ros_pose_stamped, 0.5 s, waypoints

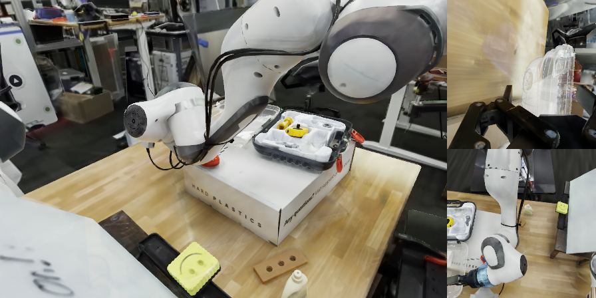R 788 -208 138, 17 -87 -46, 4 -46 89, 84. Camera 276 455 538, 47 -73 -50, -85 -53 -3
pose: {position: {x: 0.7876, y: -0.2075, z: 0.1379}, orientation: {x: 0.852, y: 0.061, z: 0.062, w: 0.516}}
gripper: {position: 0.0836}

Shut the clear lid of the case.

pose: {position: {x: 0.7922, y: -0.2094, z: 0.1953}, orientation: {x: 0.839, y: -0.007, z: 0.115, w: 0.531}}
gripper: {position: 0.0833}
